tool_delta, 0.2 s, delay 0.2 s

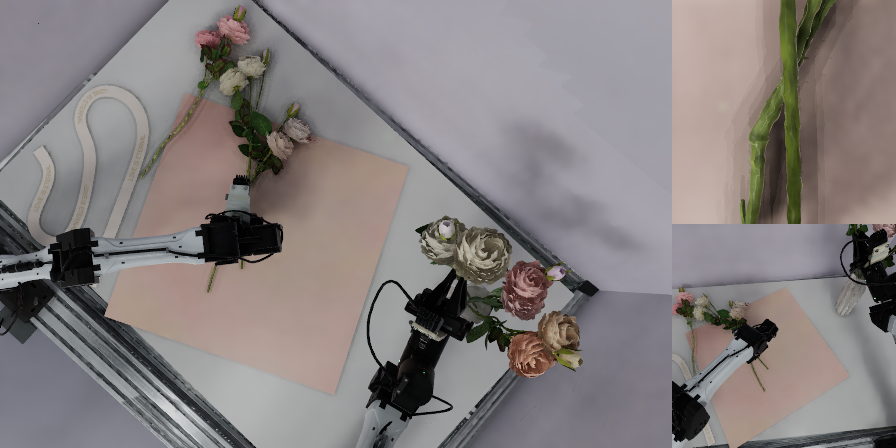R 191 958 5, 34 -39 86, -84 29 47, 11. L -200 1326 115, 0 94 34, 99 4 -9, 23. Camera 1350, 0 100 8, 100 0 0

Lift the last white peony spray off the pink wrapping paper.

R556481462514498517489 L506511505492502496499
